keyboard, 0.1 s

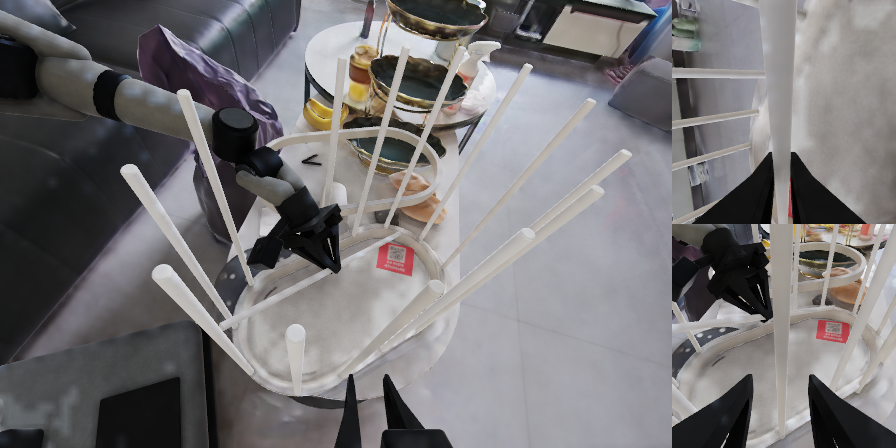R 72 339 32, -1 34 94, 100 1 1, 35. L 42 429 215, 55 64 -53, -62 74 26, 10. Camera 565, 9 82 57, 99 -11 0

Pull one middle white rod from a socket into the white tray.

L> d1 f15 i3 e2 l1 x10
